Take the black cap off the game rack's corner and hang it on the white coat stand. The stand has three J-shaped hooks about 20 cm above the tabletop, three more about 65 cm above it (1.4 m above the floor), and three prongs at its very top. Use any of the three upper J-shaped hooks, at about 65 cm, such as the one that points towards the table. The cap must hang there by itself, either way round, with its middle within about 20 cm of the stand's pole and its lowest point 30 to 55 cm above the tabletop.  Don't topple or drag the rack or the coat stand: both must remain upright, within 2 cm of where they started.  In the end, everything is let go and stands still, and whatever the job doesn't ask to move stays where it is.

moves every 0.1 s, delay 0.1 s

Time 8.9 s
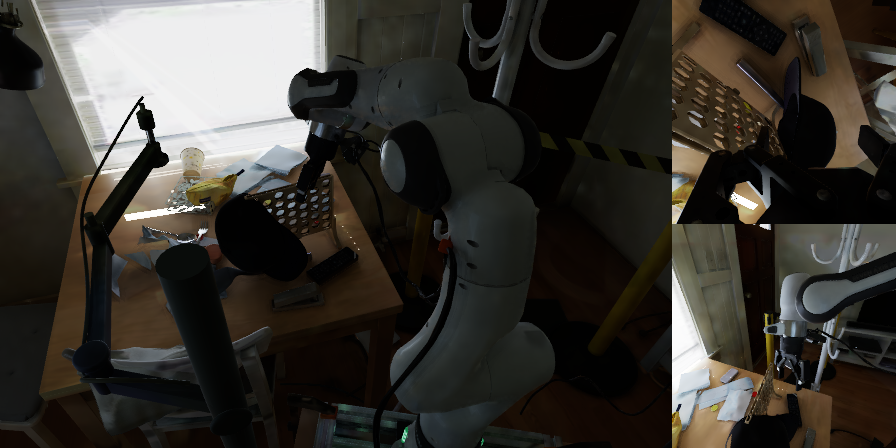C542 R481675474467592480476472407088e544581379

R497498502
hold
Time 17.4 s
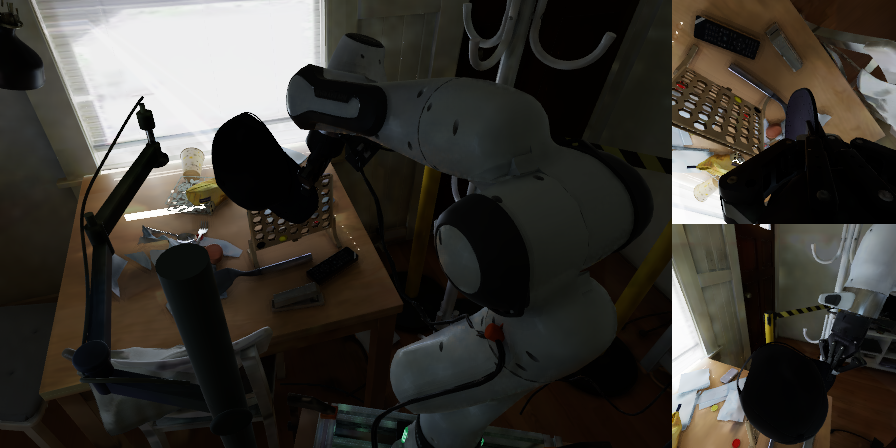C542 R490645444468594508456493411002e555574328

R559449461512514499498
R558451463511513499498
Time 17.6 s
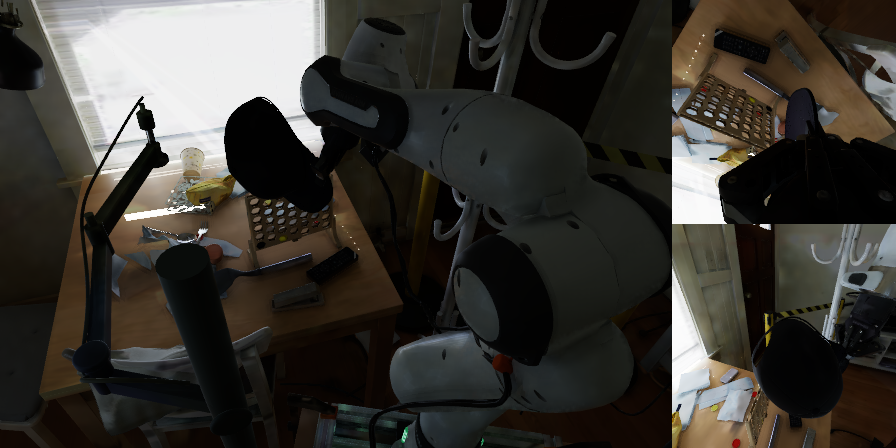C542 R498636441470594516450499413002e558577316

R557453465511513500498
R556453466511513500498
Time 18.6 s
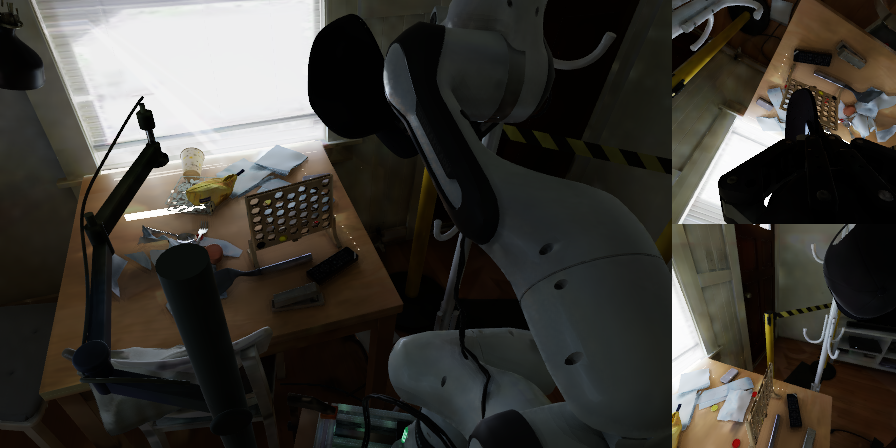C542 R539598426484584552426525437002e557597284

R533489498503504501498
R534493502503503501498
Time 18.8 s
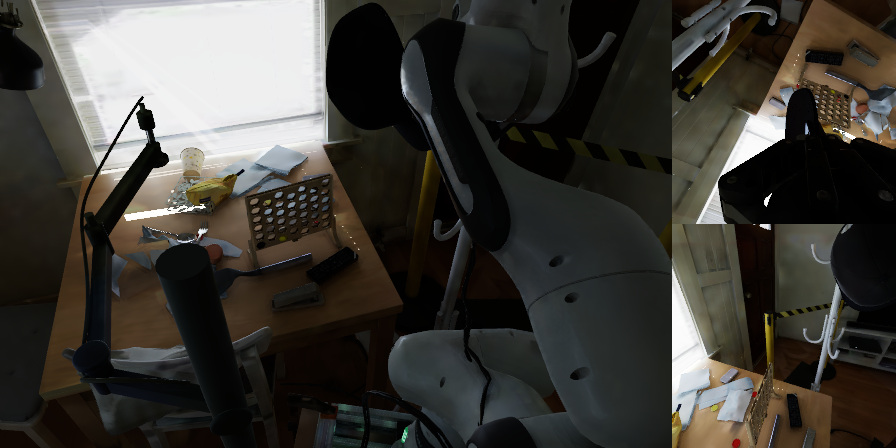C542 R545596425486582555424526441002e557598283

R537494506504503501498
R542493509505503500498
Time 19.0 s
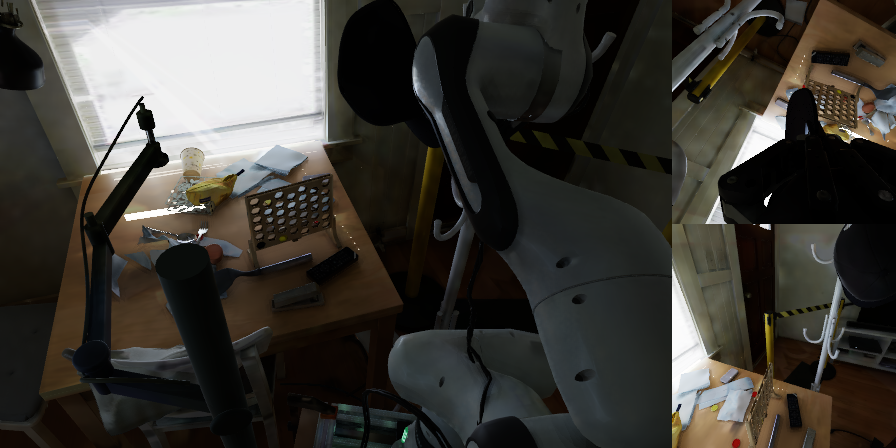C542 R550595426487582556423527443002e557599283

R535494508504502501498
R530496508504502501498
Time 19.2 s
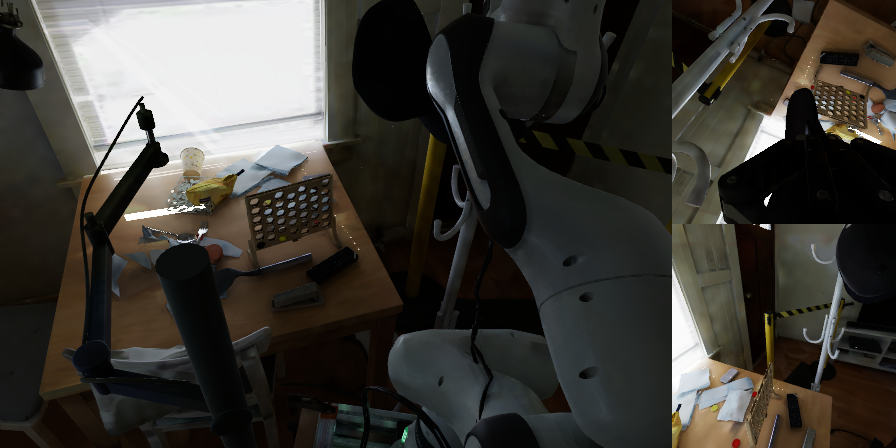C542 R556594427489580558421529446002e557599283

R526498509503501501498
R524499510503501500498
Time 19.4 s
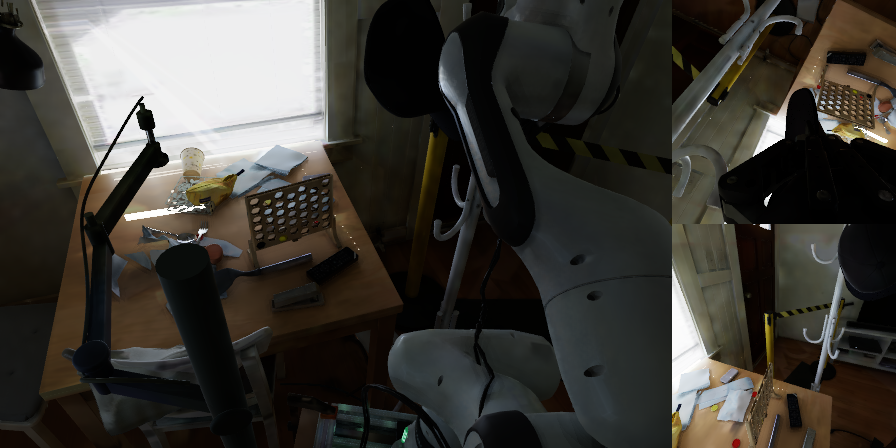C542 R560593428490579560420529447002e556599283

R521500510
R518501509
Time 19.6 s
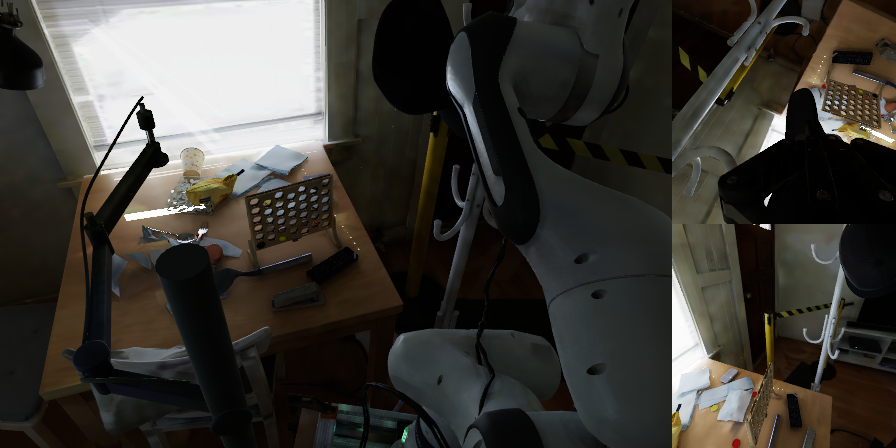C542 R563592428491579561420530449002e556598283

R515501509502499501498
R514501508
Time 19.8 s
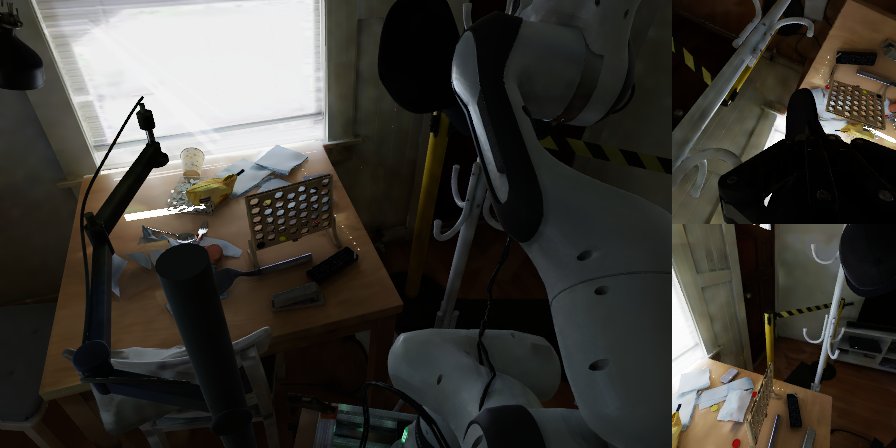C542 R565592429491578561419530449002e556598284

R513500508502499501498
R513501507
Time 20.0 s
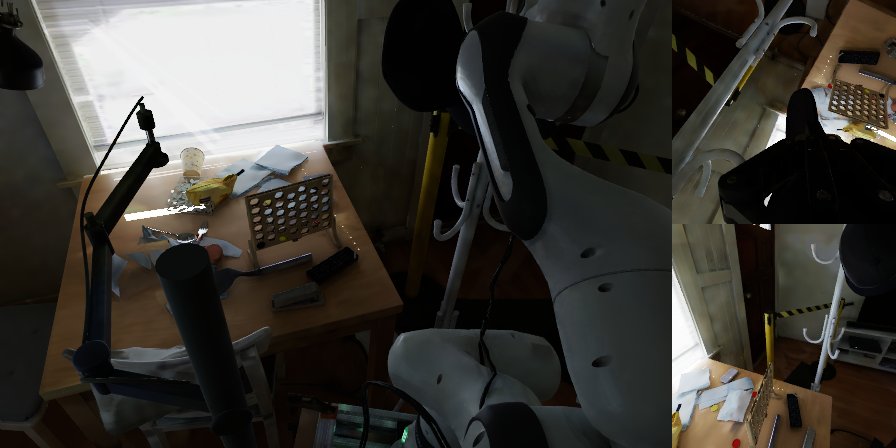C542 R566592430491578562419531450002e557598284

R513501507501500500498
R510501506
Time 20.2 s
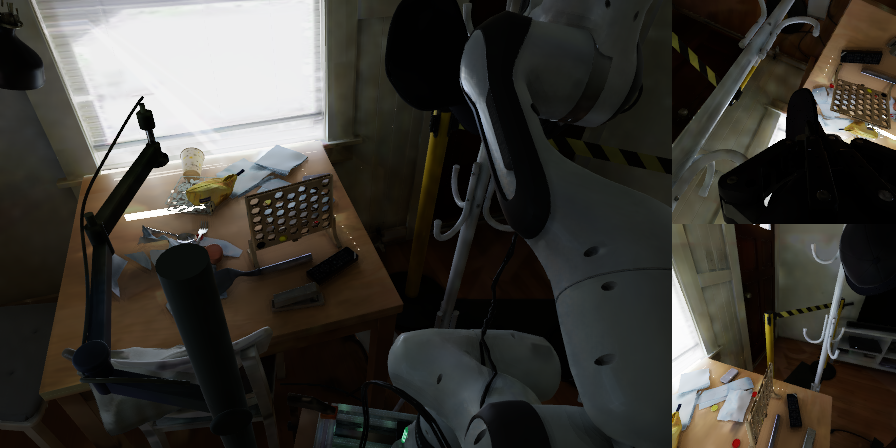C542 R568592430491578563419531450002e557598284

R507501506
R505501505
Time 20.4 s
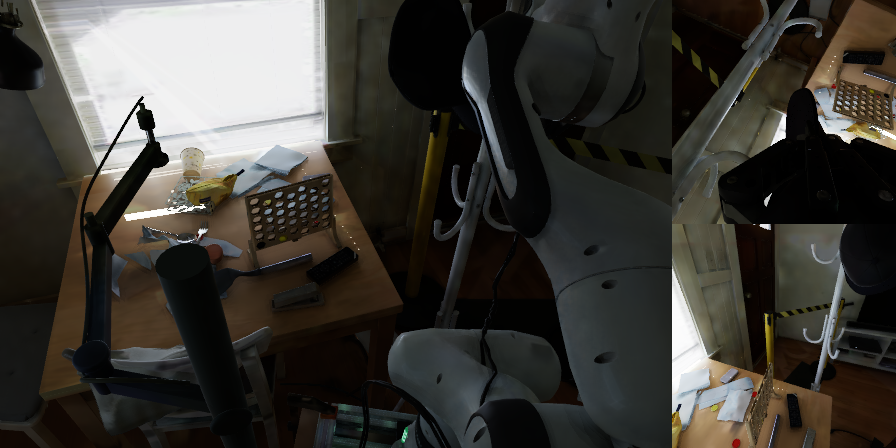C542 R569592430492578563419531451002e557598284

R504501505
R504501504
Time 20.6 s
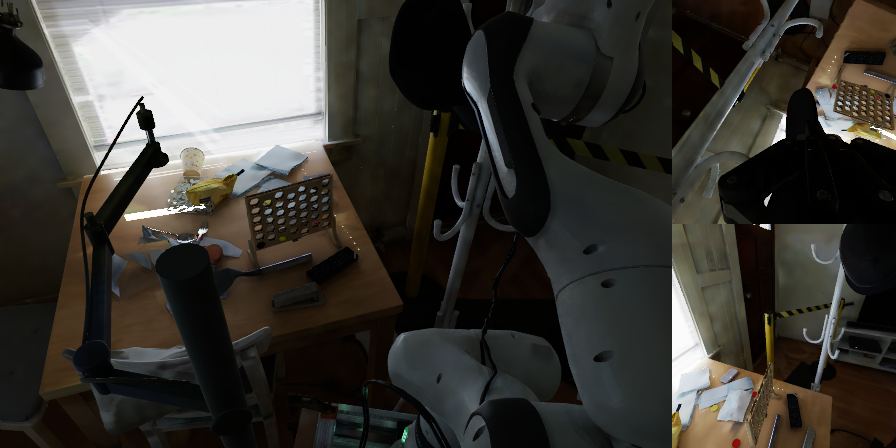C542 R569592431492577563419531451002e557597284

R504501504
R503501504
R502501503
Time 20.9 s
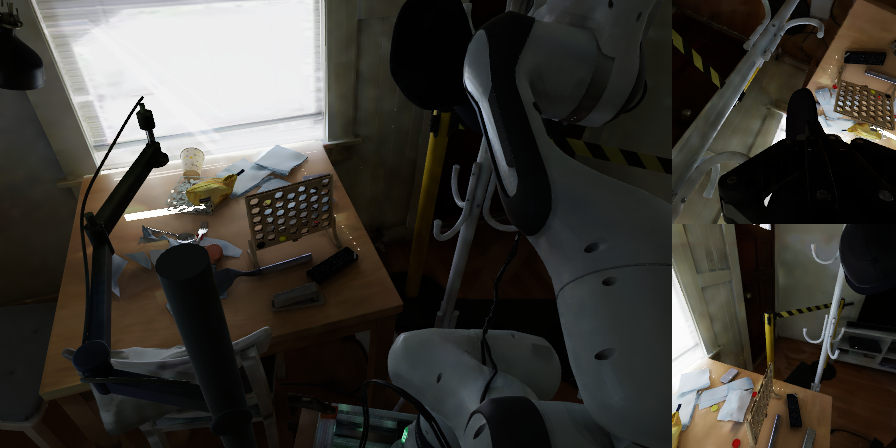C542 R570592431492577563419532451002e557597285

hold
hold
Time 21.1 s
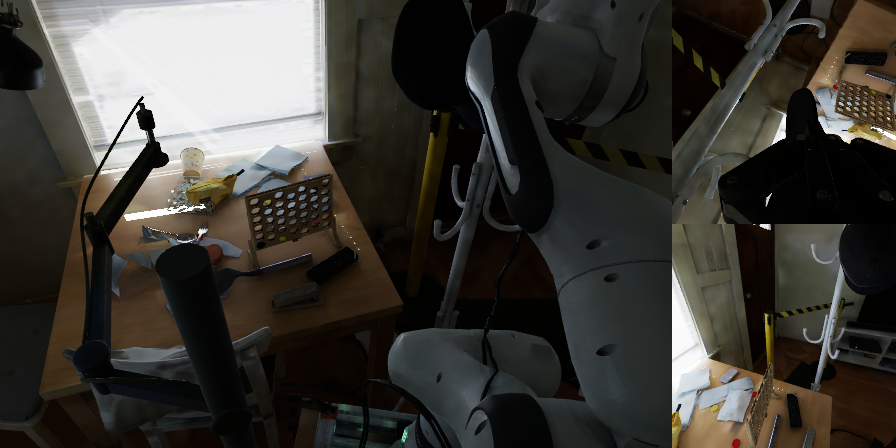C542 R570592432492577563419532450002e557597285

R497499500
R497499499
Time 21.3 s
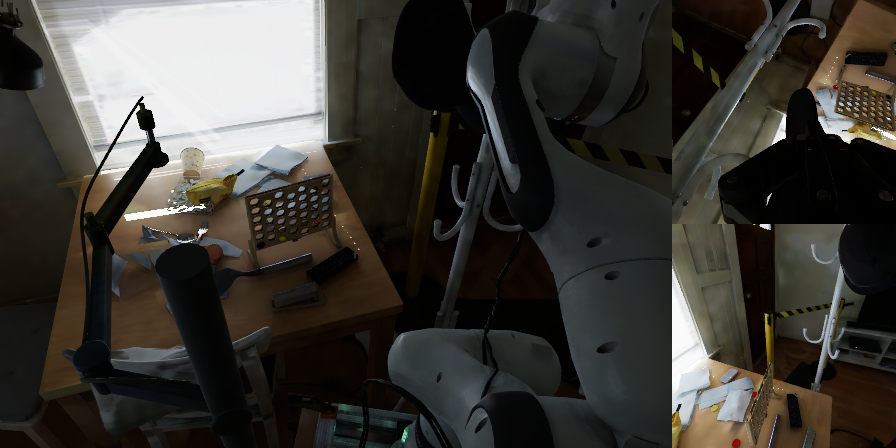C542 R570592432492577563419532450002e557597285

R497499499
R497500499
R497500499
R497500499
R497500499
R497500499
R497500499
R498500499
hold
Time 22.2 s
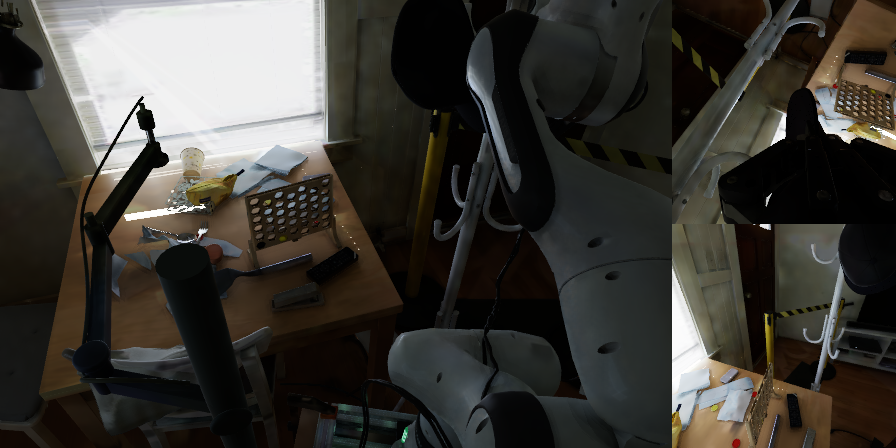C542 R570592432491577563419531450002e557597285

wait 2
R510501503
R521501507
R535502513
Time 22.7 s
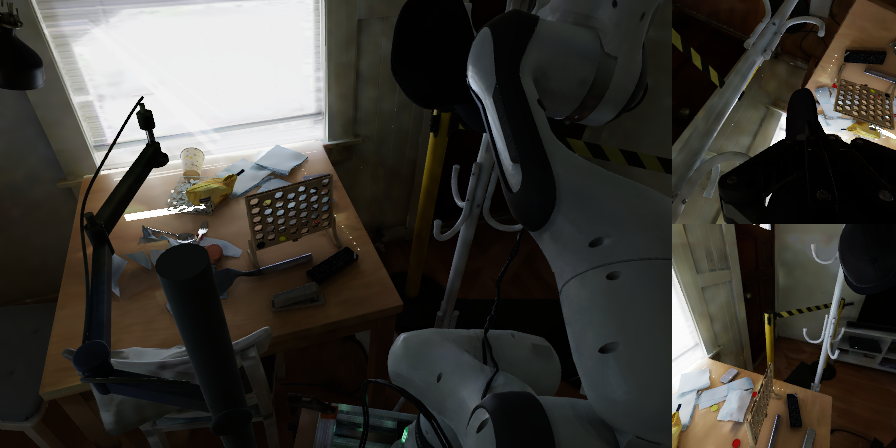C542 R571592432491577563419531450002e557597285

R544502518501500499498
R539502519
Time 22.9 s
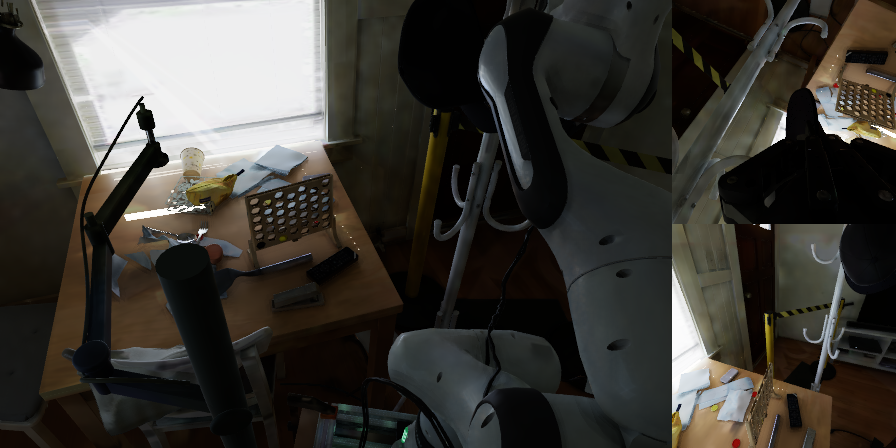C542 R576593433489576564419530450002e558596286

R540505520
R542508521500500497498
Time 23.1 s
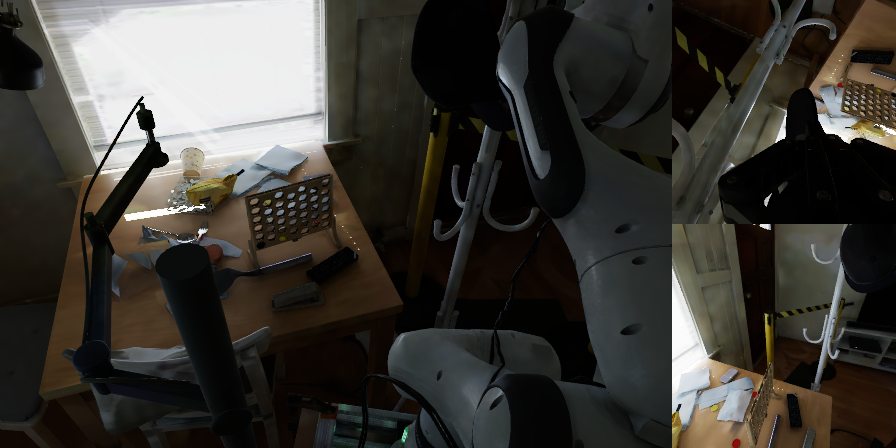C542 R581593435489576564419530450002e559594288

R536507518499501497498
R530518515499501497498
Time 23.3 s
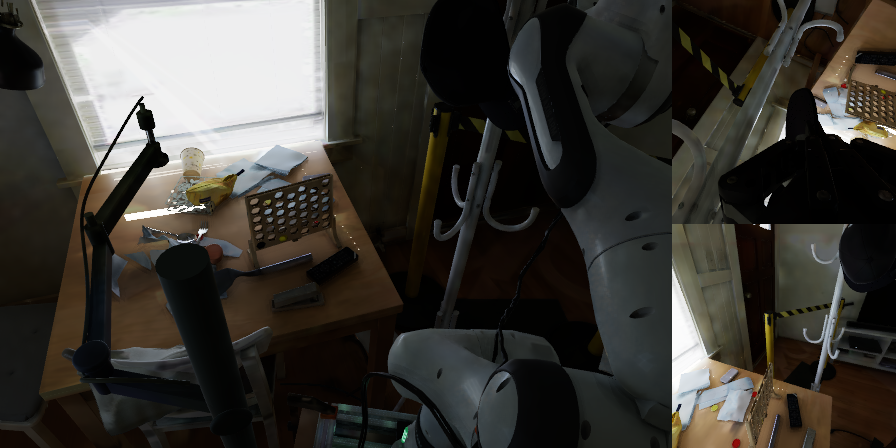C542 R586594437488576564419530450002e560593290

R523525512499501496498
R518527510500501496498
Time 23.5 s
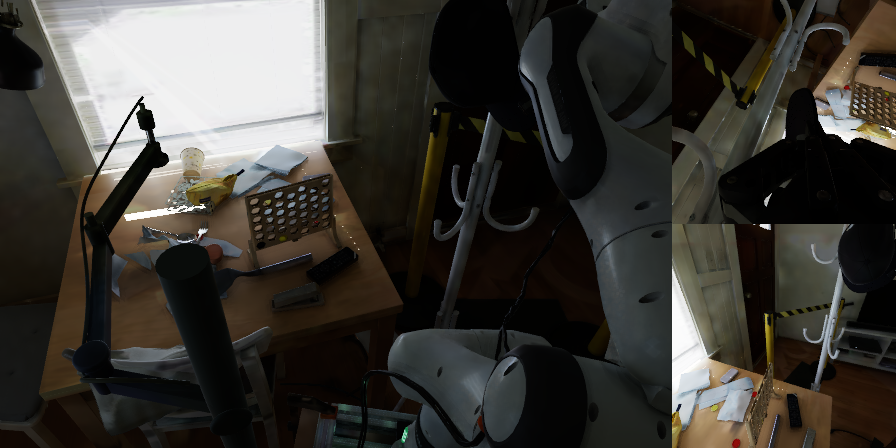C542 R589597439488576564419530450002e561592291

R512529506500500496498
R508528503500500496498
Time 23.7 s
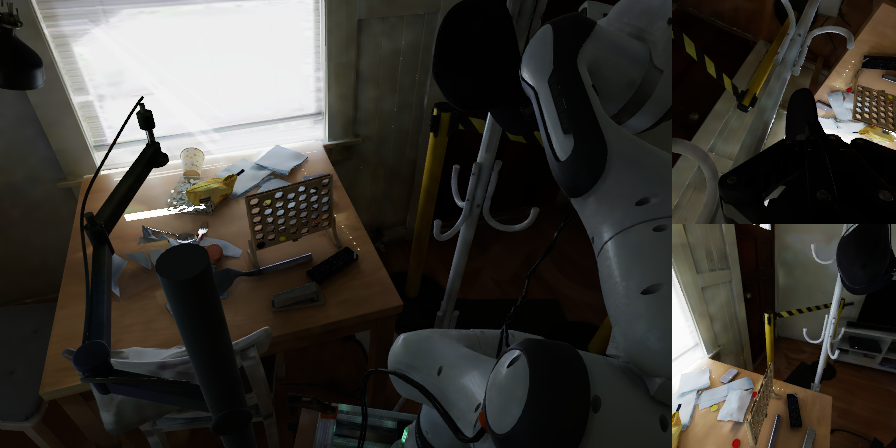C542 R591600440489576564419530450002e562591291

R505525501500500496498
R504518500500501497498
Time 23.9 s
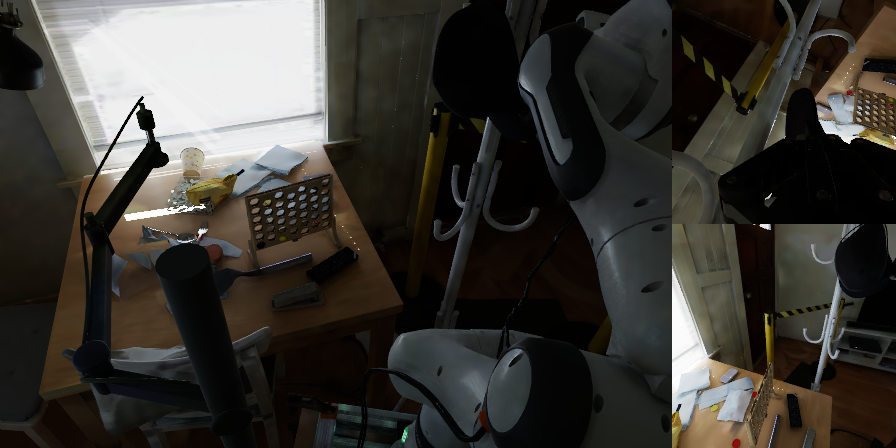C542 R591604441489576564419530450002e562592291

R504516498500501497498
R504514497501501497498
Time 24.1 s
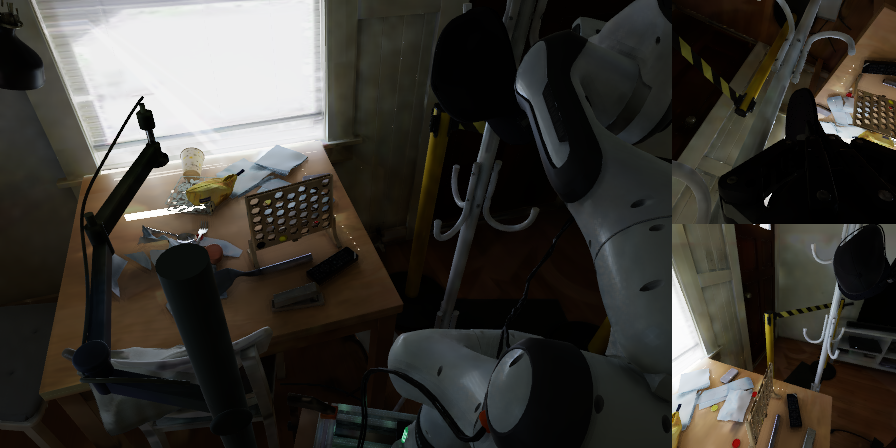C542 R591605441489577563419530449002e562592291

R505515497501501497498
R505512496501501497498
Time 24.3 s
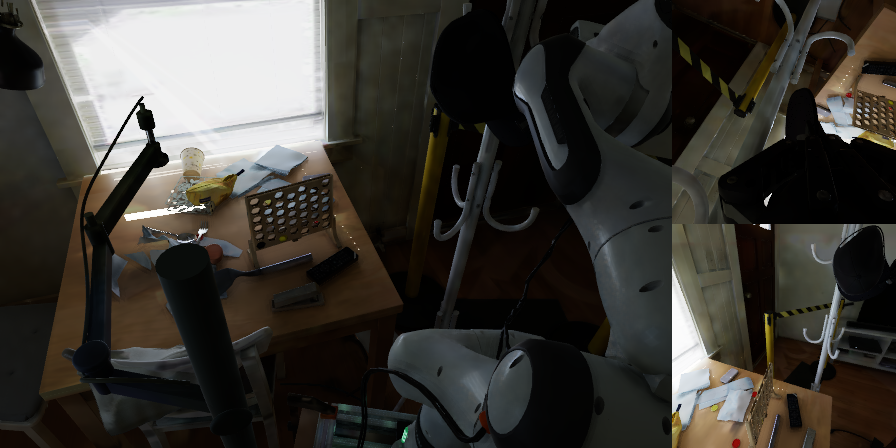C542 R591607442488576564419530450002e562592291

R505513496500501497498
R505513496500501496498
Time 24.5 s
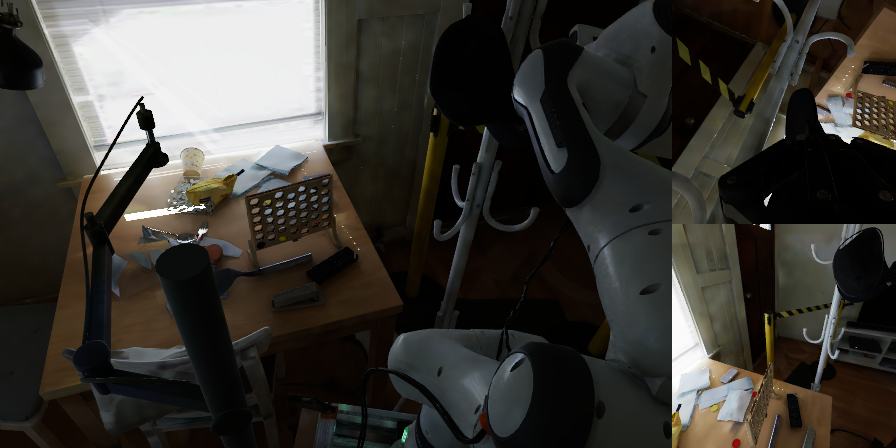C542 R591608441488576564419530449002e562592290

R505514497500501496498
R506512497501501496498
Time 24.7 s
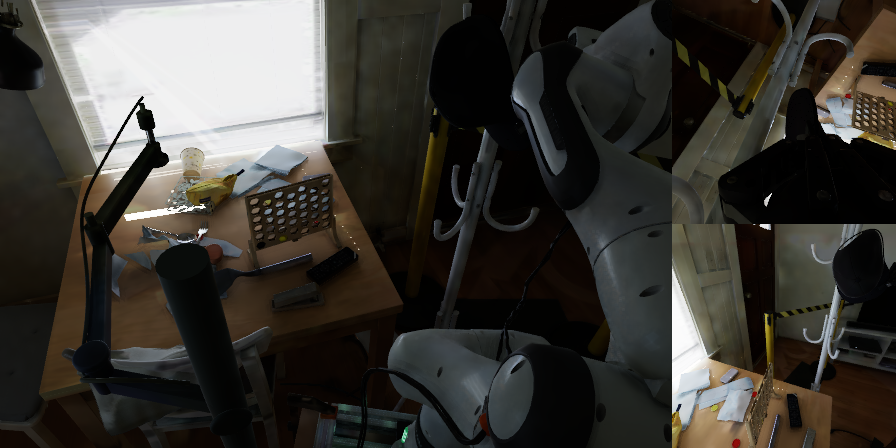C542 R591609441488577563419530449002e562592290

R506510497501501497498
R506508497501501497498
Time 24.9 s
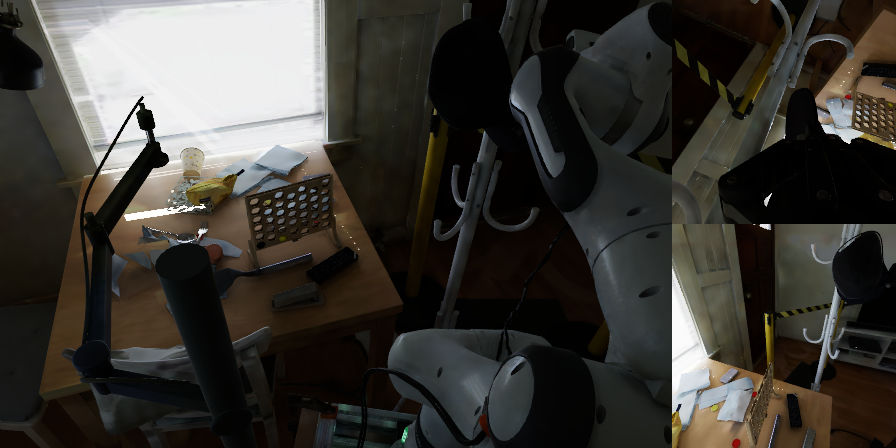C542 R590610441488576563419530449002e562593290

R506506497501501497498
R506506497500501496498
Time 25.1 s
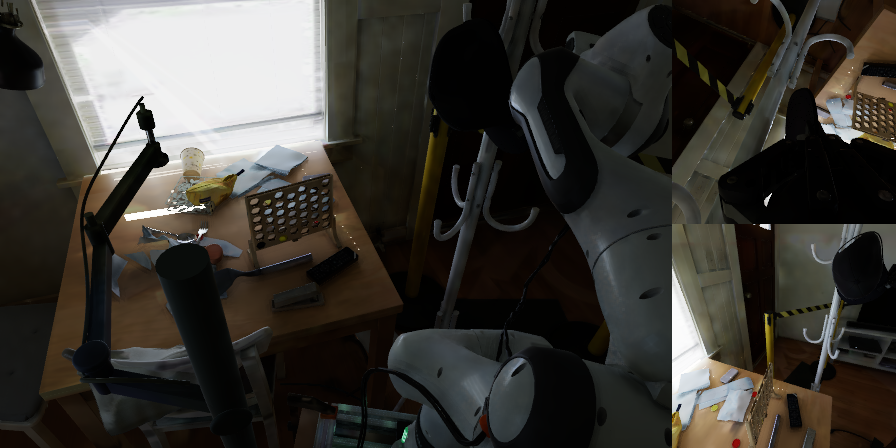C542 R590610441488576564419530450002e562593290

R506506497500501496498
R505505497
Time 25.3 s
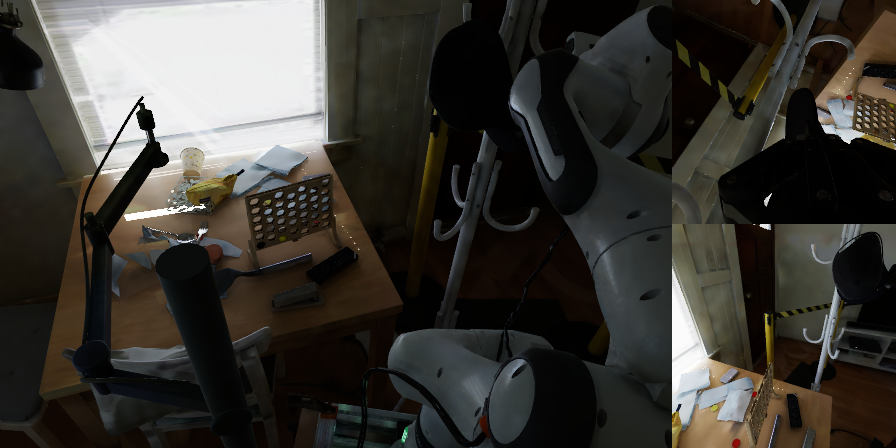C542 R591610441490576564419531450002e562593289

R504504498
R502503498
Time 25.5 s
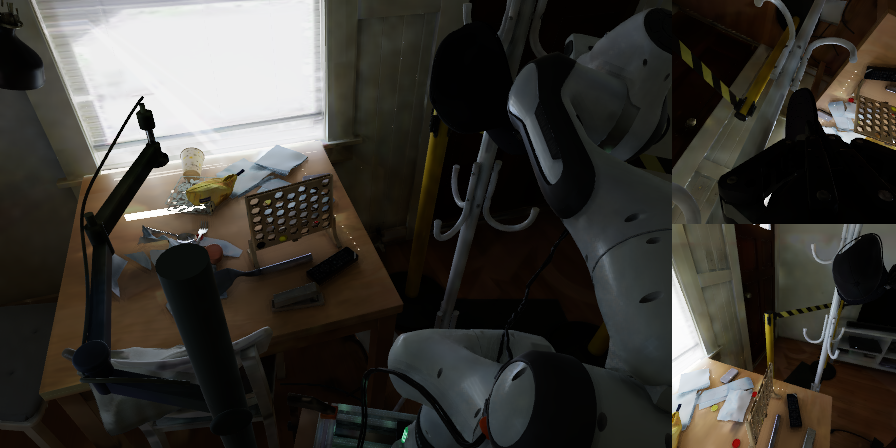C542 R592611441491576564420532450002e562594289

R501503498
R500502499
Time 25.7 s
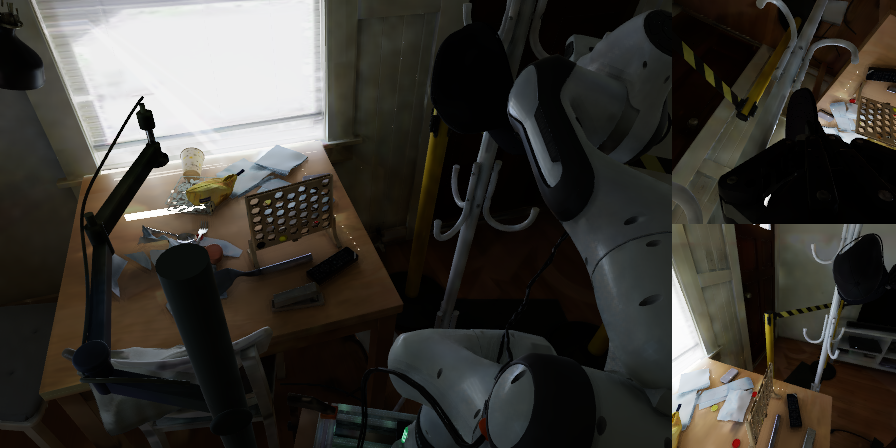C542 R592611441492576564420533450002e562594288

hold
hold
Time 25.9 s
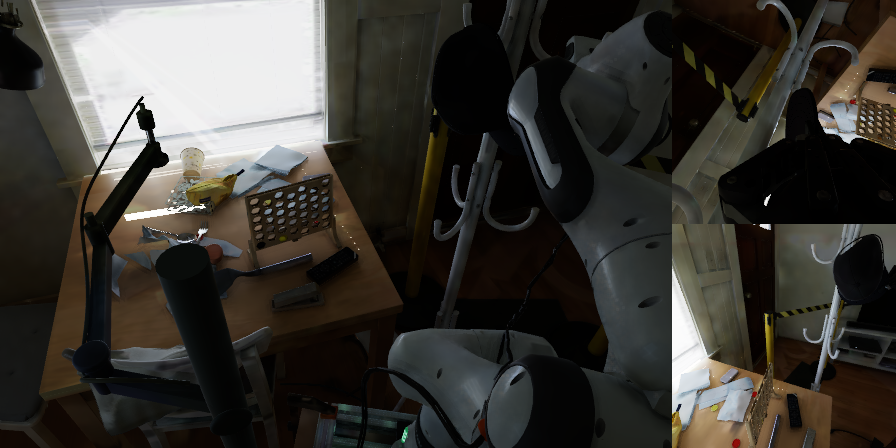C542 R592611440492576564420533451002e561594288

hold
hold
R499500500500500501540
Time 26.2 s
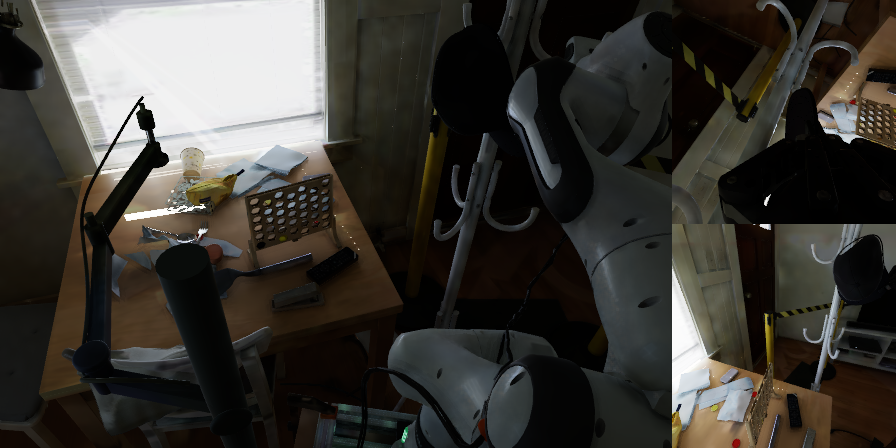C542 R592611440492576564420533451002e561594288

R499500500500500501540
R499500500500500501540
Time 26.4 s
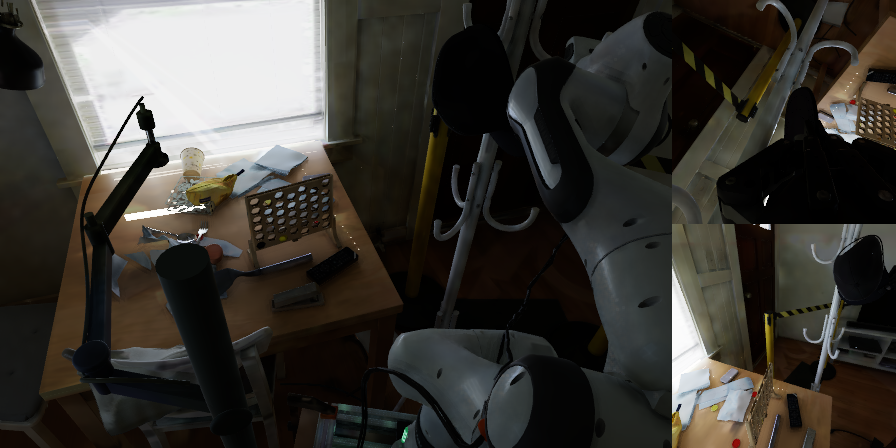C542 R592611440492576564420533450015e561594288

R499499500500500501538
R499499500500500500529
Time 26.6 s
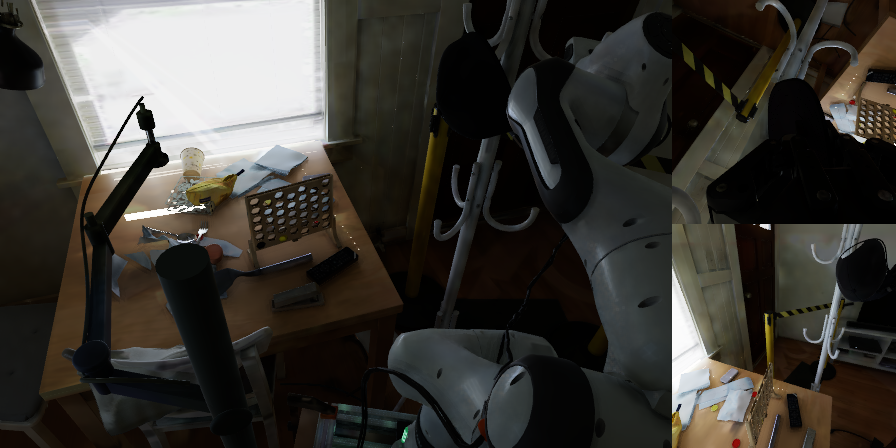C542 R592611440492576564420533450033e561594288

R499499500500500500520
R499499500500500500510
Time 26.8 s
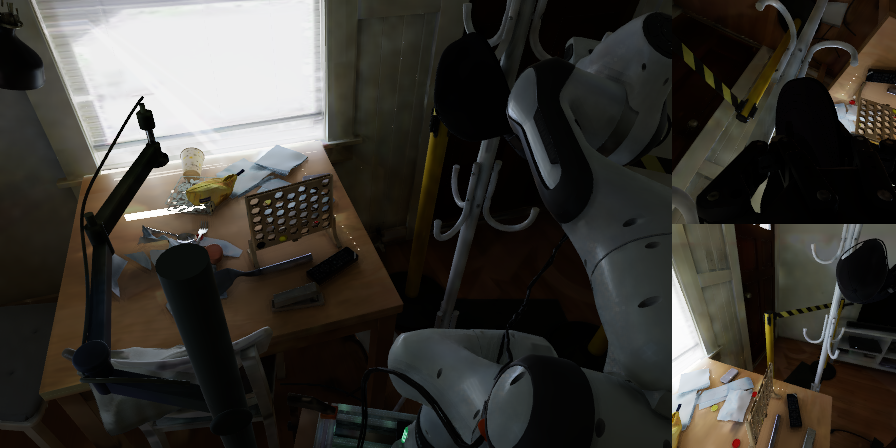C542 R592611440492576564420533450052e561594288

hold
hold
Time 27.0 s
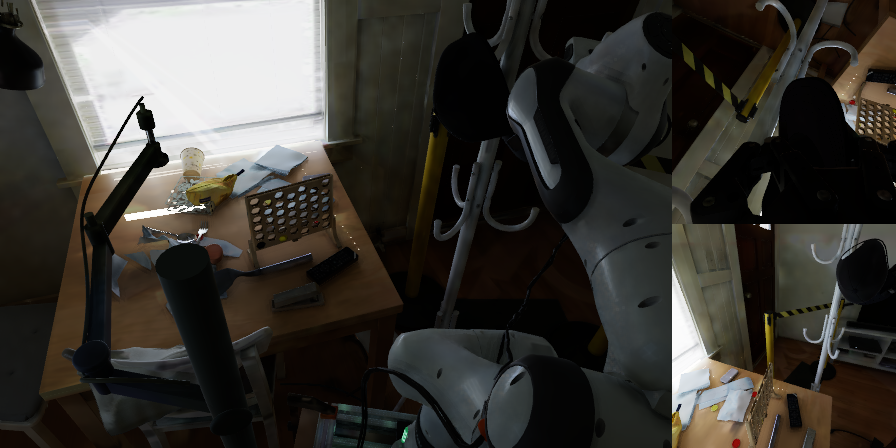C542 R592611440492576564420533450054e561594288

hold
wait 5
R501493495500500501513
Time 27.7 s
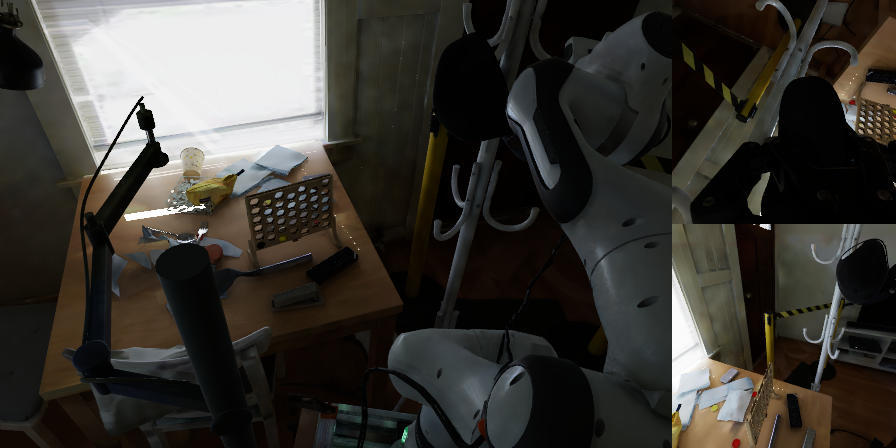C542 R592611440492576564420533450054e561594288

R502487490500500501513
R503475480500500501519
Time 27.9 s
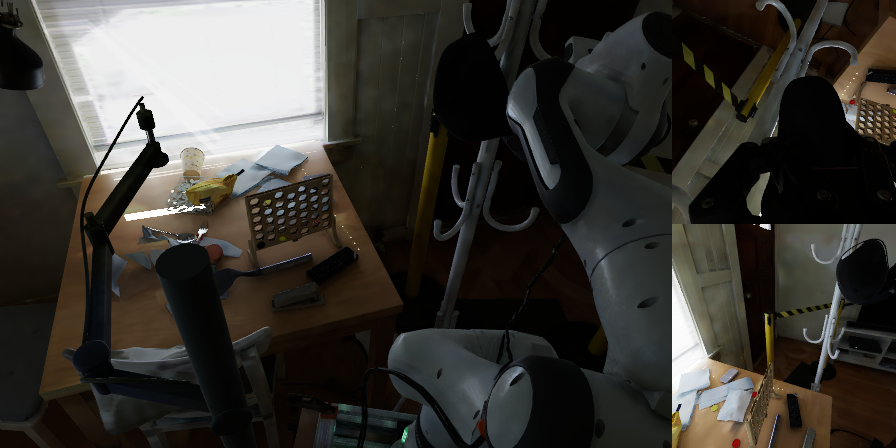C542 R592611440492576564420533450066e561594288

R504466472500500501509
R506456463500500500521
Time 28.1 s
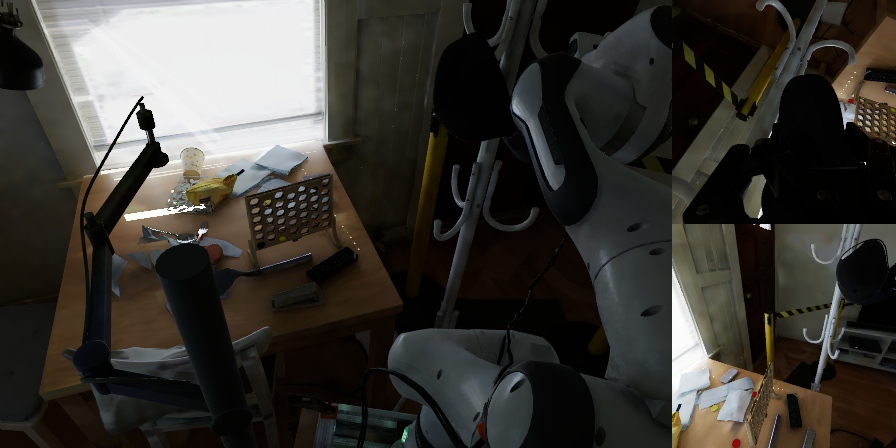C542 R592606437491576564420533450075e561596287

R507450458500500500513
R508450457499501500512
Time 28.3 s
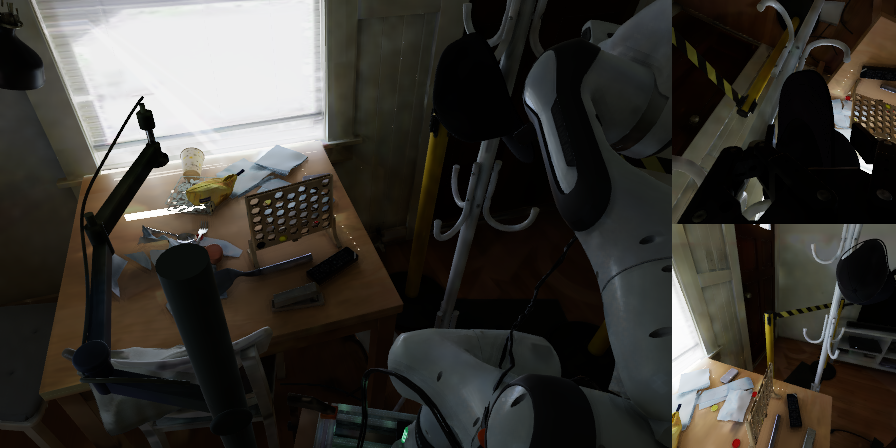C542 R593599431490576565420532450086e561598285

R508452459
R507468473
